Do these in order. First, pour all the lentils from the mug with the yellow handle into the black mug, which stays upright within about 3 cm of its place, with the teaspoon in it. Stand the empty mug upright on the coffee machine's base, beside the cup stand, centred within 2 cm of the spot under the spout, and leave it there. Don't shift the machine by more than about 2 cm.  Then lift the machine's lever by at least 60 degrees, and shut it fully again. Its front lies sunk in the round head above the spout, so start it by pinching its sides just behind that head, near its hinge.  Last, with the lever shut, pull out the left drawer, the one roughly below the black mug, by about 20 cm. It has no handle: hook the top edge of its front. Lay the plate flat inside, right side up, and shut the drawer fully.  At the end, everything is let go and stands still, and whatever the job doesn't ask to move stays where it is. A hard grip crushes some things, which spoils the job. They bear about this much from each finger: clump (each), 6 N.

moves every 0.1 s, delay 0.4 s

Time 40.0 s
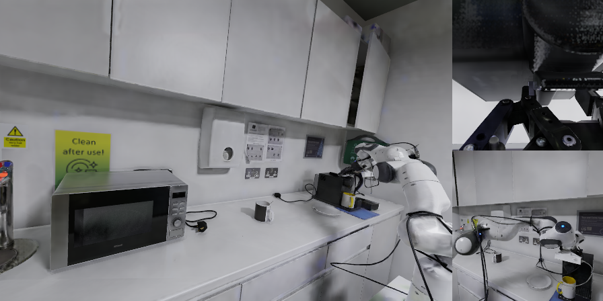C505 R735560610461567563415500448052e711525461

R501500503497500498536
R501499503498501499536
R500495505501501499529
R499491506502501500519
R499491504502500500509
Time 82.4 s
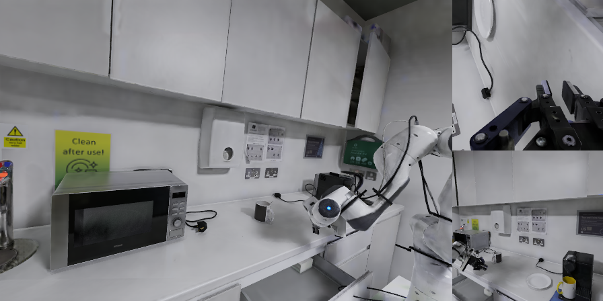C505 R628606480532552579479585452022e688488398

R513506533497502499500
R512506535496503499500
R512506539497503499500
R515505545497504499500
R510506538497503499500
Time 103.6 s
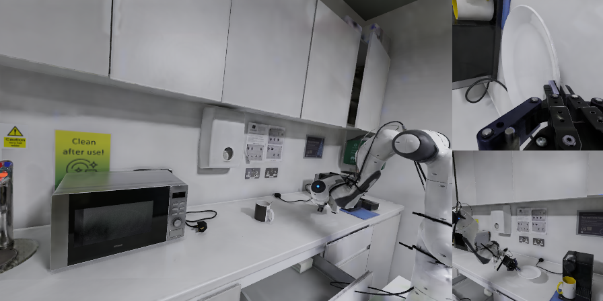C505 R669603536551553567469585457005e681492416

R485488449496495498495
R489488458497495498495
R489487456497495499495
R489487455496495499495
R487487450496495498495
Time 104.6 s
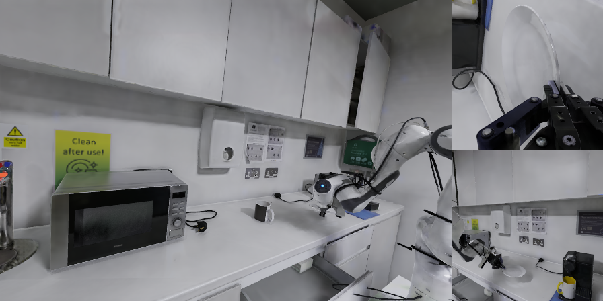C505 R655600508547558567471581450005e693488401

R491488460497495498495
R491489459497495498495
R487490454497495498495
R491490463498495498495
R491491462497495498495
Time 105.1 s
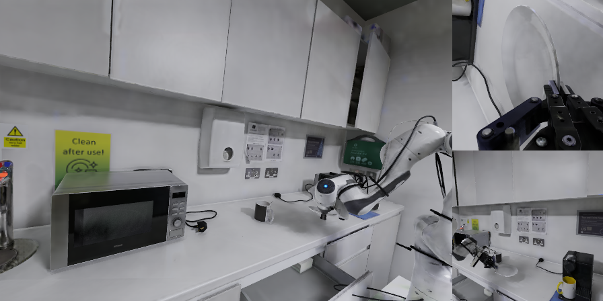C505 R648599495544561566472579446005e699488396

R491492461497495498495
R488493456496495498495
R492493465498495498495
R492493465498495498495
R491494463497496498495
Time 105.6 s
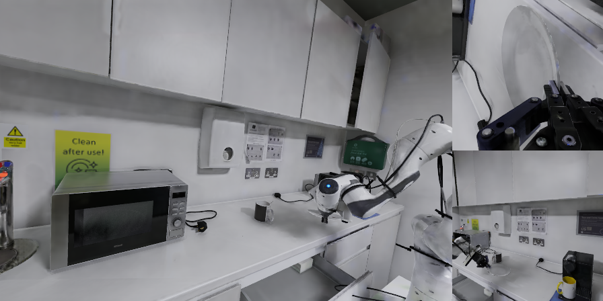C505 R642599482541564565473577442005e702489393

R488494458496496498495
R492494467497496498495
R490493468498495498495
R488492467498496498495
R485492461497496498495
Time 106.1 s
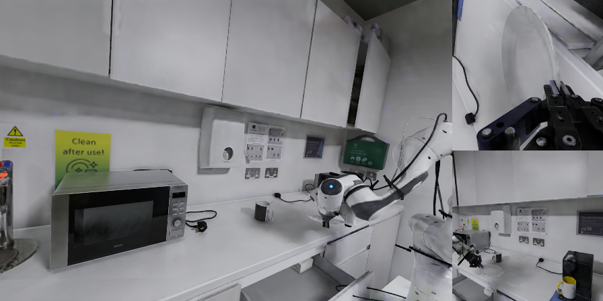C505 R635599467539567563474574437005e704489392

R488491470498496498495
R487492469498497498495
R486493468498497498495
R483494462498497498495
R486494471499497498495
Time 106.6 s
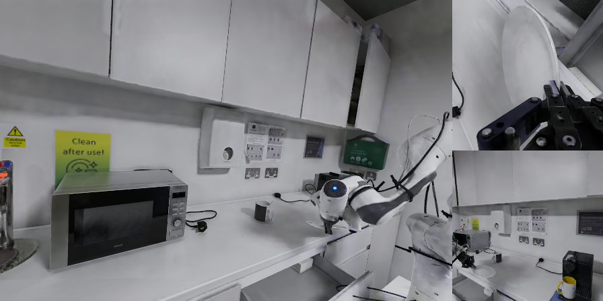C505 R629600454537570561477571433005e704489392

R485495470499497498495
R484496468498498498495
R481497463498498498495
R485496471
R484496470499499498495
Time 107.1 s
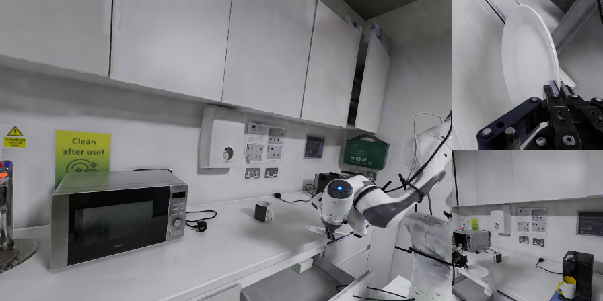C505 R623600441534573559479567429005e703489392

R483497468499499499495
R480497462498499499495
R484497471
R484498470499500498495
R483500468499500498495
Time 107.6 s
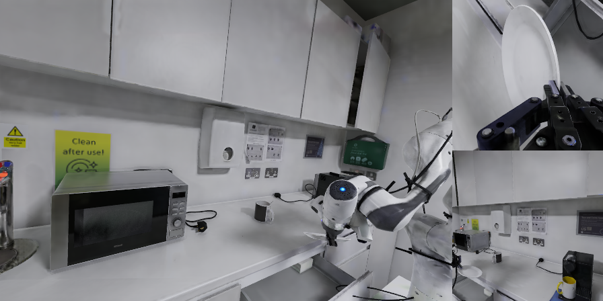C505 R617600430532576557481564426005e699489392

R482501467499499499495
R482507469
R482513473500499499495
R486522483
R487529491
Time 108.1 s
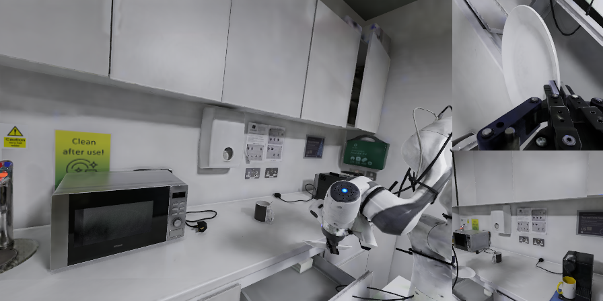C505 R610601417531578554483560422005e693488391

R488535497
R488537500
R487537503
R486537506
R486535509
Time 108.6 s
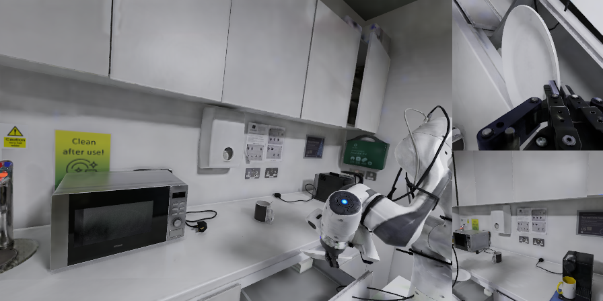C505 R605610408531579553484559421005e683489391

R486533511
R486531514
R487529515
R487527516
R487525517
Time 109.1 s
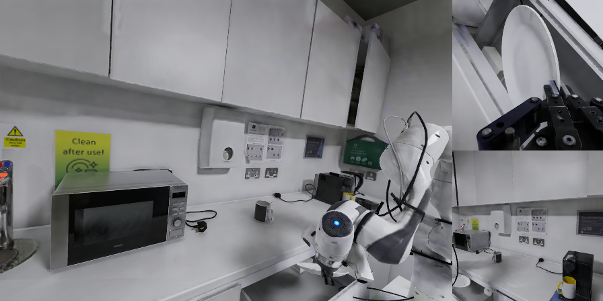C505 R603624407532579553484559421005e670491391

R488523516
R488522516
R489521515501500502495
R489520515502502503495
R489520515503504504495
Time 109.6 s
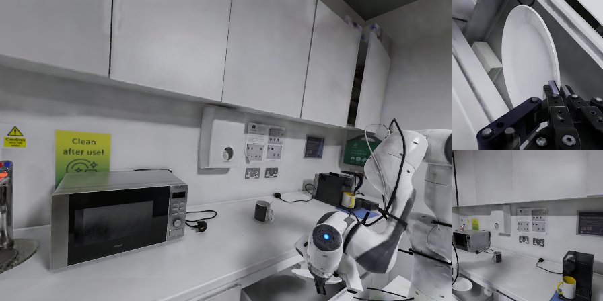C505 R600634411532579553484560421005e660495393

R489520514504506506495
R490521513504508507495
R490521513505509508495
R491520513505509508495
R491520512505509508495
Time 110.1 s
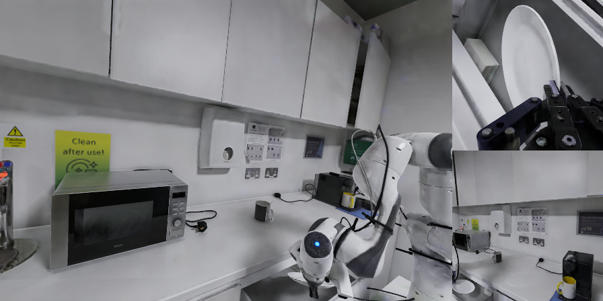C505 R598641415533578553480560423005e653498394

R492518510505507507495
R493517509504505506495
R494515506503502504495
R495514505503500502495
R496509503
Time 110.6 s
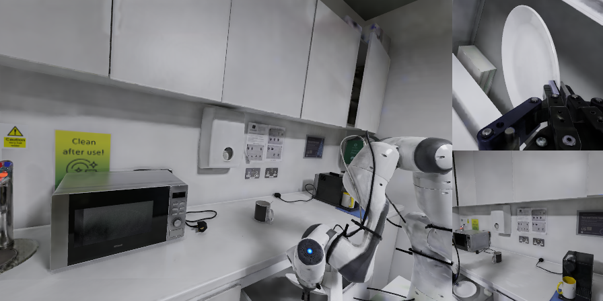C505 R596649418533578553464562431005e646502395

R496508503
R496508502
R496507502
R497507502502498501495
R497508502502498501495
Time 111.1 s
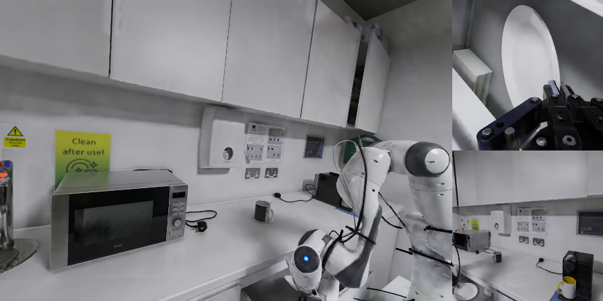C505 R595654419534577554461563433005e642505396

R497507502502498501495
R497505502
R497503503
R498502503
R498502503
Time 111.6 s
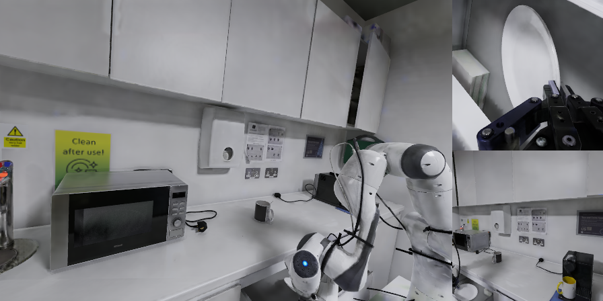C505 R595657419534577554461564434005e639507396

R498502502
hold
hold
hold
R500501499
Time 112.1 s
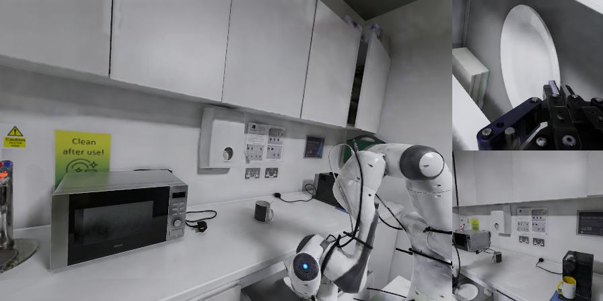C505 R594658420533576556461565435005e639508396

R501502499
R502502501500500500514
R503502503
R504504504500500500508
R505505504
R506505505
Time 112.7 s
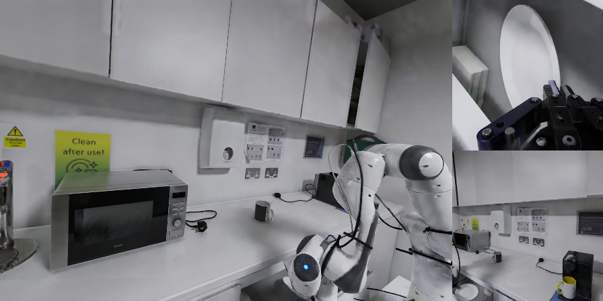C505 R594658420532576556461565434005e638508396

R507506505500501499506
R508506505500501499512
R508506505500500499510
R508506506500500499511
R509506506500501500507
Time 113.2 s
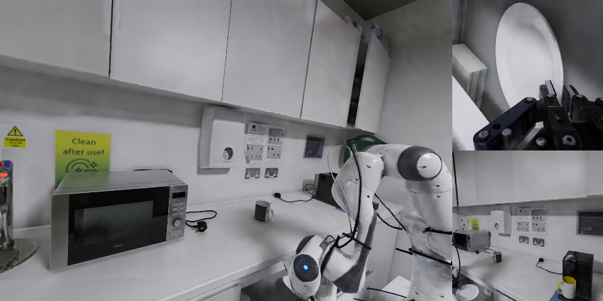C505 R594659422532576556461565434014e638509396

R509506506500501500512
R510506508500501500507
R511507510500501499512
R512508511500501499507
R511507510500502499512
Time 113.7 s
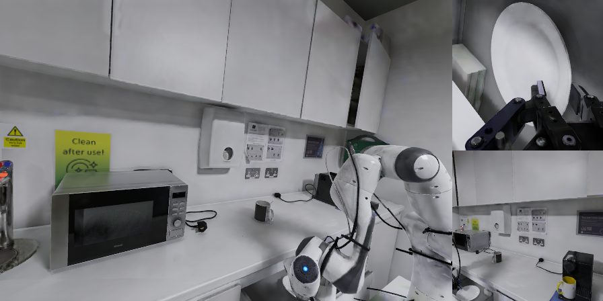C505 R594661423532576556462565434033e637510396

R510506509500502499507
R508504508500502499505
R508504507
R507503506
R507503506
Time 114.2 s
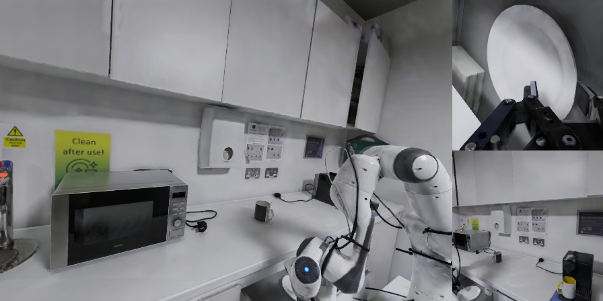C505 R596663424531576556462565434053e636510397

R507503506
R505502505
R503501503
hold
R499500498
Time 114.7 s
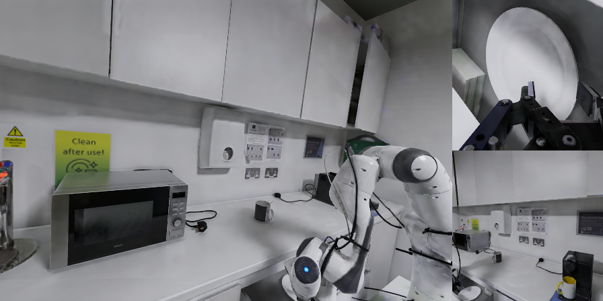C505 R597663425532576556462565434053e636510397

R498500495
R496500491
R494500488
R492498484
R489496480
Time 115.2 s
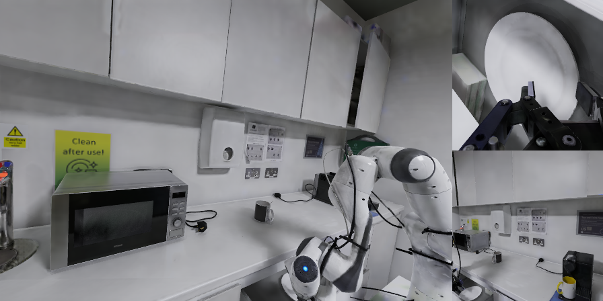C505 R598664426533576556461565435053e636511397

R489487478
R490478477
R493468477
R495458477
R496451477
R498447477500498498500
R503442473501494496465
R509439468502491495465
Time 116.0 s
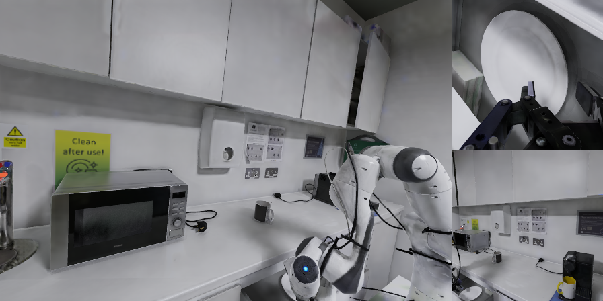C505 R594660422532577556459564435053e638509396

R516437457504487494469
R520437449506483493479
R521450444506484493490
R521464443506487493500
R520477447505490494500
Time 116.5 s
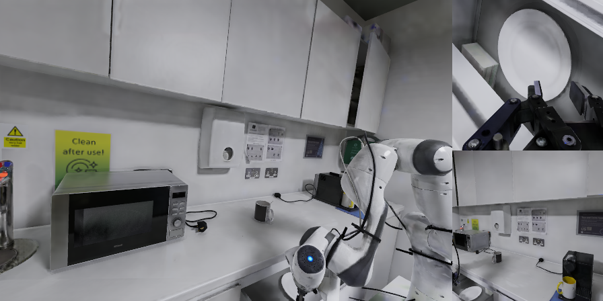C505 R592644416529574561463567435029e647502393

R518488449505492494500
R516495448506494495500
R514499452506495495500
R511509458505497496500
R508517464505498496500
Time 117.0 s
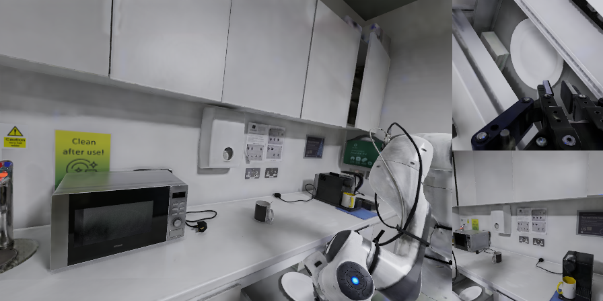C505 R595633398520567571478574436018e654498386

R506524475505499496500
R503526482505499496500
R501522487504499497500
R500517490504499497500
R499513490503499498500
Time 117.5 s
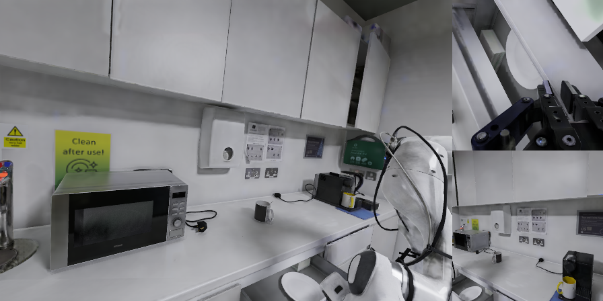C505 R599637387517564575483577439018e651501381

R498509490503498499500
R498507490503498499500
R498506489503498499500
R499503489
R499503489
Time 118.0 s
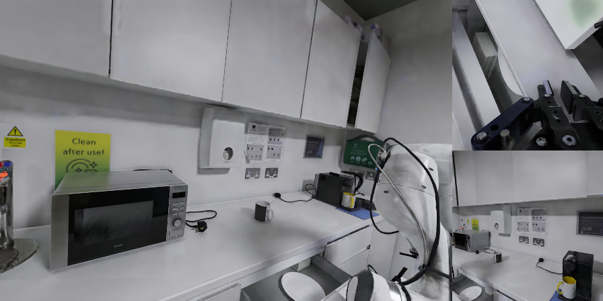C505 R600646386518561577486579441018e643507378

R499503490
R498503490
R498501490
R499499490
R499498489
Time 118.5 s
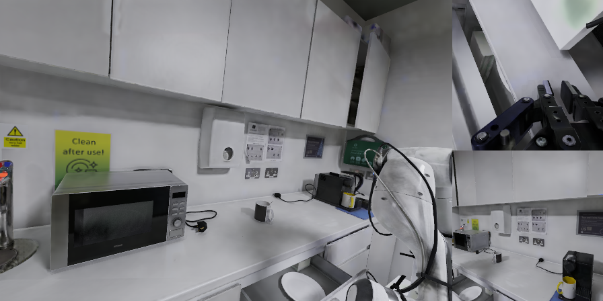C505 R600650386518560578486580442018e640510377

R499497489
R499496489
R499496489
R500496491
R501497494
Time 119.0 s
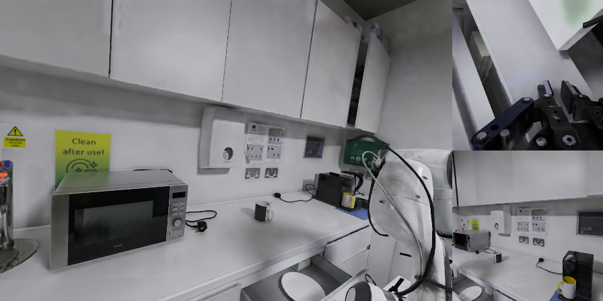C505 R600651386518559579486581442019e639511377

R502497498
R503499500
R503499501
R502500500
hold
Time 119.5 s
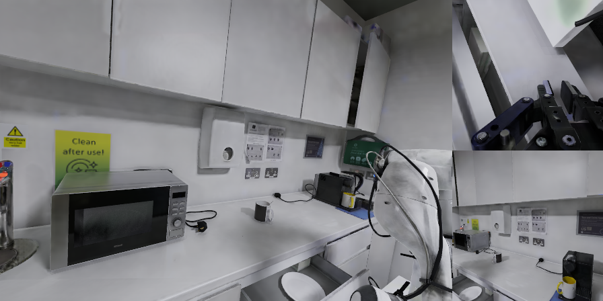C505 R599650383515559579487581443019e639511375

hold
hold
hold
R499500502
R498500503
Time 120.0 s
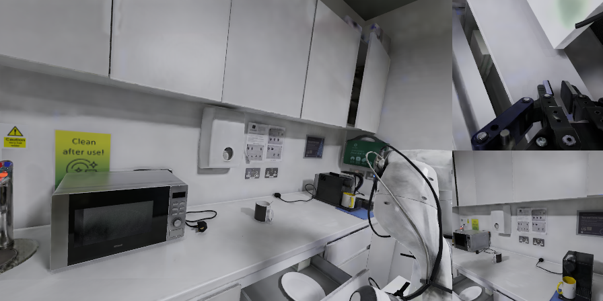C505 R599650383517558579487581443019e639511375

R496500507
R494500511
R491500514
R489500516
R487500517
R486501518
R483501521499497500500
R481502524499497500500
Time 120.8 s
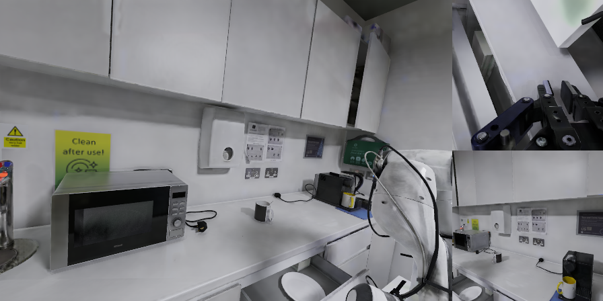C505 R598650386518558580486582444019e639511375

R476502532499497500500
R471502540499497501500
R467502546499496501500
R465502549498496501500
R465502549498496501500
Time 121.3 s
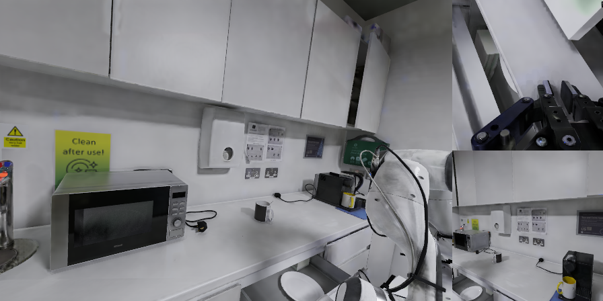C505 R596649391520557580486582445019e638511377

R466502547498497500500
R467503546499496500500
R468503544499496500500
R468504543499496501500
R469504542499496501500
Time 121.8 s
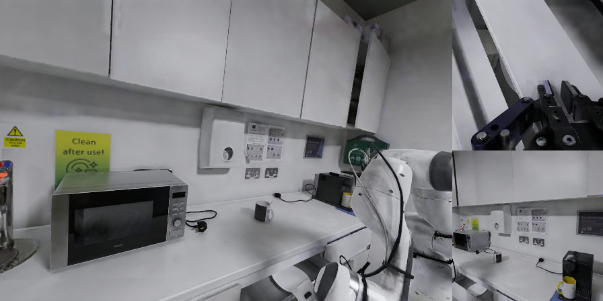C505 R586649406520557579486582444019e636512382

R475504532499496501500
R477504529499496500500
R479504526498496500500
R483504519498496500500
R484504517498496501500
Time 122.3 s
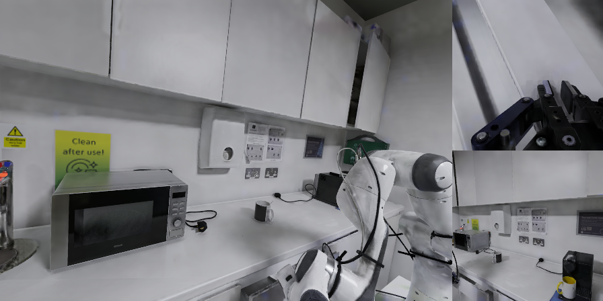C505 R578649420520557580486582445019e633514386

R485504516498496501500
R484504516498496501500
R484504517498496501500
R483504518498496501500
R483504518498495500500
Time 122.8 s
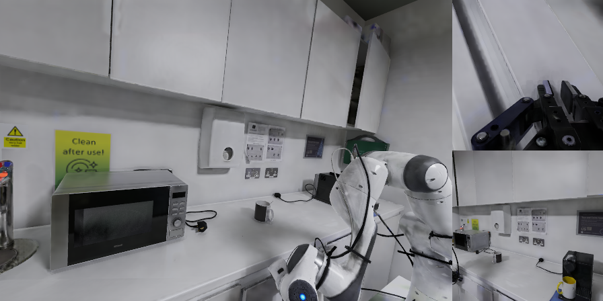C505 R575649425520557580486582445019e632515388

R484504516498495500500
R485504516498495501500
R485504516498496501500
R486504514498496501500
R487504513499496501500
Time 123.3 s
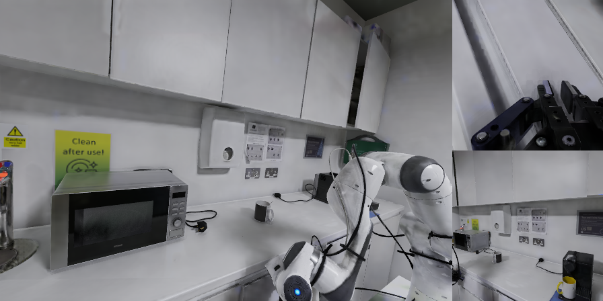C505 R573649428521557580486582445019e631516389

R487504512499496501500
R488504510499495501500
R488504510498495501500
R488504510498495501500
R488504510498495501500
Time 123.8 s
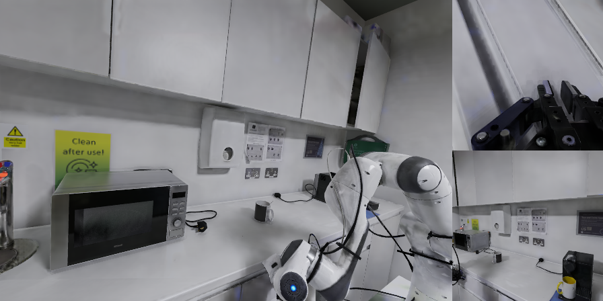C505 R572649430521557579486582445019e631516390

R488504510498495501500
R488504510498495501500
R488504510498495501500
R488504510498495501500
R490504508498495501500
R492504505498495501500
R496504497498495501500
R501503489498495501500
R508498479499496501500
R514493472499496501500
R516491474499497501500
R520483476499499501540
R522477477499499502540
R521474481499500502540
R520473484500500502540
